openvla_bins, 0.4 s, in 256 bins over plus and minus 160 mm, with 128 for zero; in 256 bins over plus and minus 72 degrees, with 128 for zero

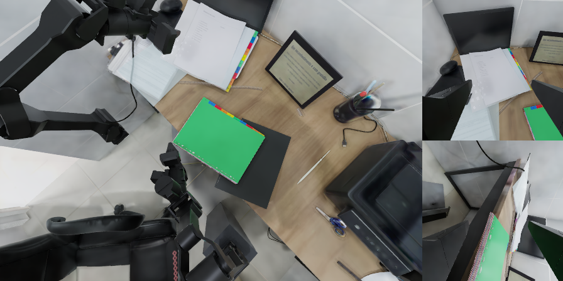R -142 43 734, -22 -78 58, -6 -58 -81, 86. L -126 -327 545, 55 -41 73, 72 68 -16, 86. Camera 762, 0 -20 -98

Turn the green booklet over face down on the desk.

134 122 143 138 128 129 255 128 128 128 128 128 128 255
